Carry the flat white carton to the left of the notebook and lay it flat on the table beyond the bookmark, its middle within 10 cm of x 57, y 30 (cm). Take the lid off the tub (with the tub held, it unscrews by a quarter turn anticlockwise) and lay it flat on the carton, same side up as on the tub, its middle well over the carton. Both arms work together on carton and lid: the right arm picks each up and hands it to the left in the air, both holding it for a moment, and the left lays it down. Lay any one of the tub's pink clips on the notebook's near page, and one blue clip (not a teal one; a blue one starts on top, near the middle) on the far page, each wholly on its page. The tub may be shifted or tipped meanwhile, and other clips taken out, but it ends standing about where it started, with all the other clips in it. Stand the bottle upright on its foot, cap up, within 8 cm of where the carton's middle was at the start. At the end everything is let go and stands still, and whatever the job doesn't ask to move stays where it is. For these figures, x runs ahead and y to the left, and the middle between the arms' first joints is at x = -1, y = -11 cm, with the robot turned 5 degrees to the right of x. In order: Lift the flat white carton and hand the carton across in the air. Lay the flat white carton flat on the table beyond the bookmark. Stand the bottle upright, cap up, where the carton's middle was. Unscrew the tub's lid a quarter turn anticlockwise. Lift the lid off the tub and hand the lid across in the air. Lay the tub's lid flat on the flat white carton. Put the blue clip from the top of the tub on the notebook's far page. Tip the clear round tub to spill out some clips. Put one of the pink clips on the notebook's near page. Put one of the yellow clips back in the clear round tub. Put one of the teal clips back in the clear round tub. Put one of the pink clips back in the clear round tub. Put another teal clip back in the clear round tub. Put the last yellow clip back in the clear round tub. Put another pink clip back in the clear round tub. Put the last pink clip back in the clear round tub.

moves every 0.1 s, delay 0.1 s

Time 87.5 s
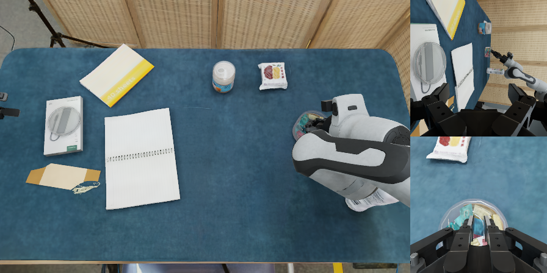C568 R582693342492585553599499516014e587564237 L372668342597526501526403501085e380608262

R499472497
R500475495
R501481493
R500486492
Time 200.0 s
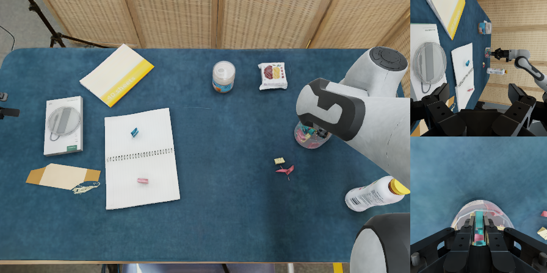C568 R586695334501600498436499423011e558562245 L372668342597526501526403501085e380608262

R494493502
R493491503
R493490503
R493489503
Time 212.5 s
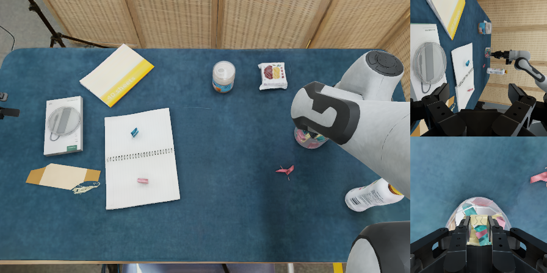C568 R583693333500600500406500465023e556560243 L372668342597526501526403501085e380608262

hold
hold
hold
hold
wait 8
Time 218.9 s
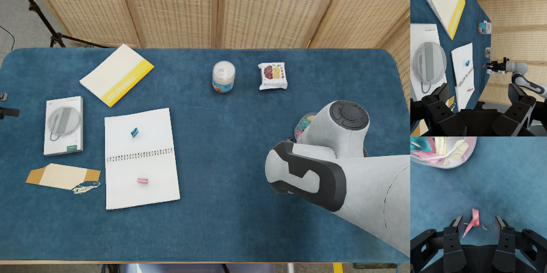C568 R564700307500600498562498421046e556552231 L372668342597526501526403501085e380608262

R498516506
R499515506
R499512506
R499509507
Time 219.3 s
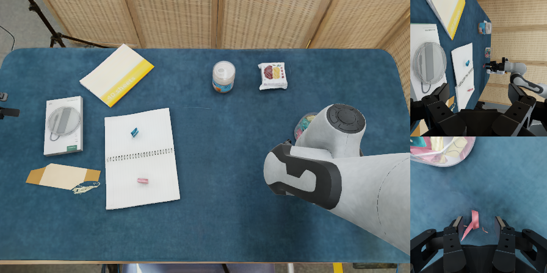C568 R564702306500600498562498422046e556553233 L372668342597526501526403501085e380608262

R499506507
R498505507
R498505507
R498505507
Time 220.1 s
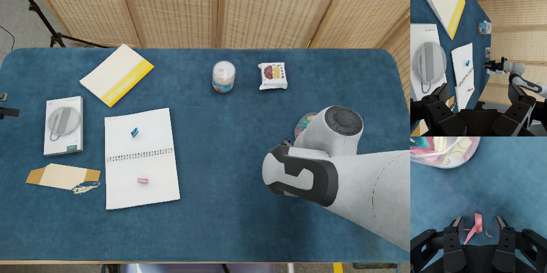C568 R564704308500600500562500422046e556554235 L372668342597526501526403501085e380608262

hold
hold
hold
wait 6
R500499499500500500460
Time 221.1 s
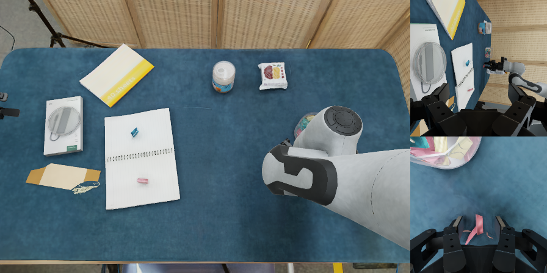C568 R564704308500600500562500422046e557555235 L372668342597526501526403501085e380608262

R500499499500500500460
R500499499500500500460
R500499499500500500467
R500499499500500500476
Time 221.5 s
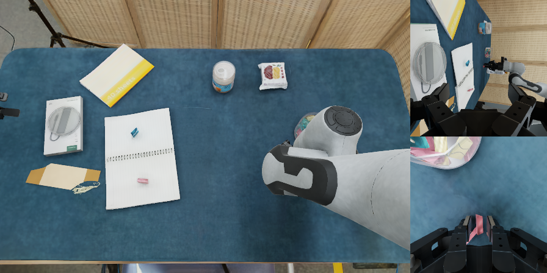C568 R564704309500600500562500422015e557554235 L372668342597526501526403501085e380608262

R500499499500500500485
R499502497499500500493
R497506496499500500495
R498505497499500500495
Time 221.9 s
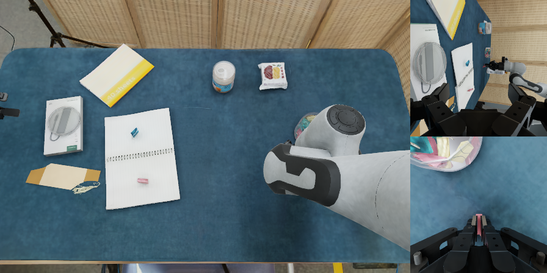C568 R564703309500600501562501422005e557554234 L372668342597526501526403501085e380608262

R498505497499500500495
R498505497
R498505497
R498504497
R498504497
R498504497
R498504497
R498493497
R498481497
R502459503499501500495
R506438509499503500495
R518426527501506499495
R519436526502505499495
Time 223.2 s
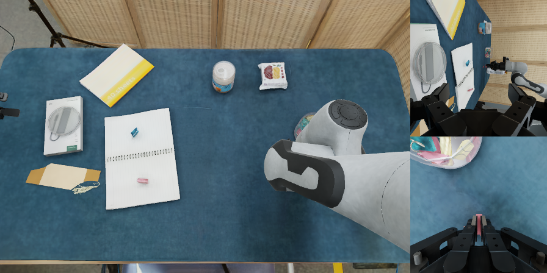C568 R564695310498600498562500421005e557552230 L372668342597526501526403501085e380608262

R529440534502507498495
R534457536500508498495
R538467541500508498495
R539475544499508498495
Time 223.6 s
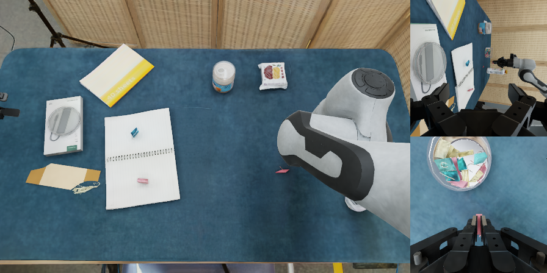C568 R569683319498600500558502418005e558550227 L372668342597526501526403501085e380608262

R532483535499507498495
R529491533499507498495
R526495531499507498495
R525496530499507498495
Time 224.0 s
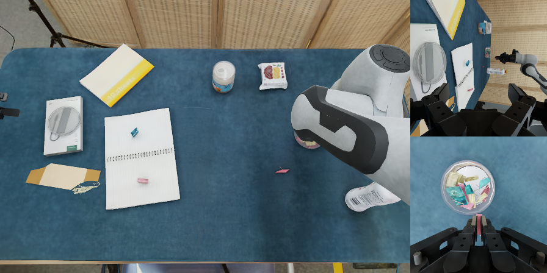C568 R576681327498600500554501416005e559552231 L372668342597526501526403501085e380608262

R524494528500506498495
R522492524500506499495
R519493520500505499495
R517493516500505499495
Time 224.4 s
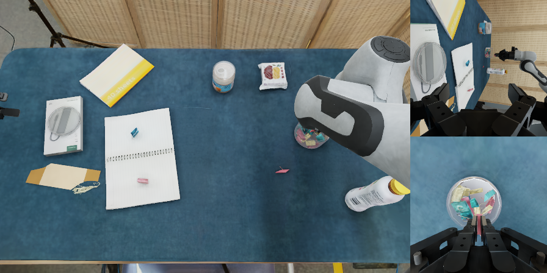C568 R579683333499600500552500415005e560555236 L372668342597526501526403501085e380608262

R516494514500505499495
R515494513500505499495
R515494513500505499495
R515494513500505499495
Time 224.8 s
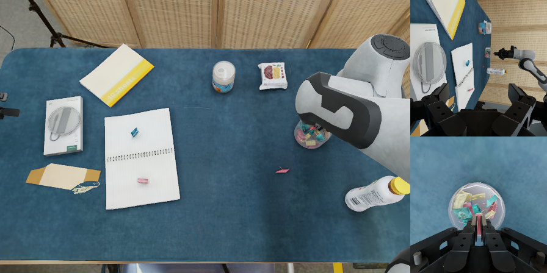C568 R580685335499600500551500414005e561557239 L372668342597526501526403501085e380608262

R515492511500504499495
R514490510500504499495
R513488508501503499495
R512486508501503499495
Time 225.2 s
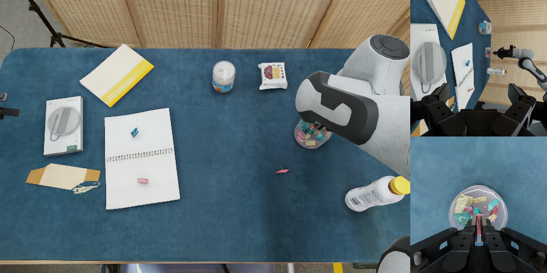C568 R581687336499600499550500413005e561558240 L372668342597526501526403501085e380608262

R511485507501503499495
R511485507501503499495
R510487505500503499495
R507490502
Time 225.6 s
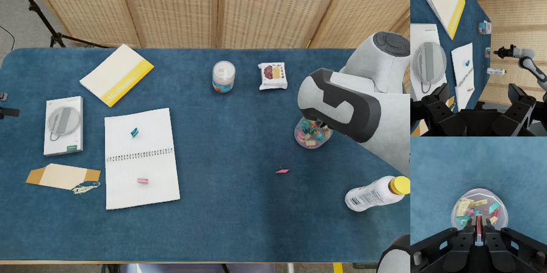C568 R583685338499600500549500413005e561559240 L372668342597526501526403501085e380608262

R503494500
R500497498
R499499497
R499500497
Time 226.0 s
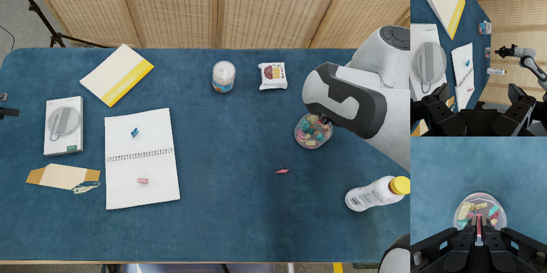C568 R584683338499600500547500412005e561559240 L372668342597526501526403501085e380608262

R499499497
R499499498
R499499498
R499499498
R499500498
R498500498
R498500498
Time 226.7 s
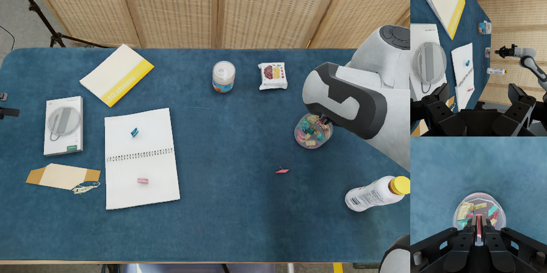C568 R584683338500600500547500412005e561558240 L372668342597526501526403501085e380608262

R498500498
hold
hold
hold
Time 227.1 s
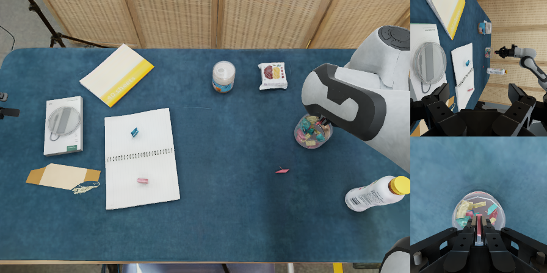C568 R584683338500600499548499412005e561558240 L372668342597526501526403501085e380608262

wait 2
R503509502501502500495
R505515502501504500495
R507520503501505500495
R508522505501505500495
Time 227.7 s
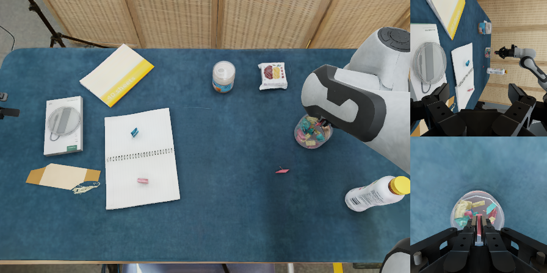C568 R584684337500600499546499411005e561558240 L372668342597526501526403501085e380608262

R509522507501505500495
R509521508501504500495
R508520508501504500495
R507518509502503500495
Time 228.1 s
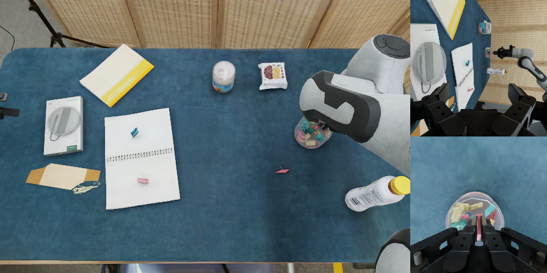C568 R585688336500600498542498409005e561560242 L372668342597526501526403501085e380608262

R507518509502503500495
R506516509502503501495
R506514509
R506511509
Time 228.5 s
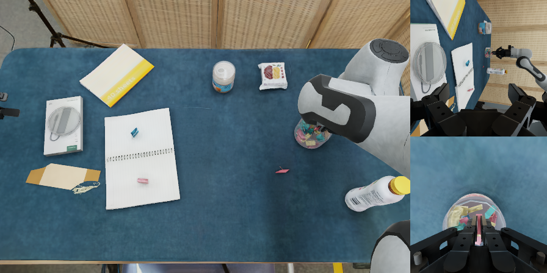C568 R585691336501600498541498409005e562561243 L372668342597526501526403501085e380608262

R505509509
R505508510
R504507510
R504507509
